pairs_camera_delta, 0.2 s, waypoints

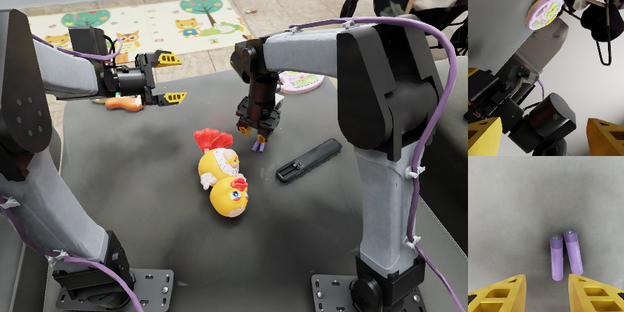R 54 -54 666, -4 57 82, 88 41 -25, 27. L -126 -177 590, 86 -20 46, -11 -97 -21, 59. Camera 551, 2 -58 -81

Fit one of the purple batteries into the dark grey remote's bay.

R: position x=-2 y=+25 z=+26 rotation rx=-1.9 ry=+0.1 rz=-1.6 grip=-2 | L: position x=+0 y=+1 z=+0 rotation rx=-0.4 ry=+0.2 rz=-0.4 grip=+1
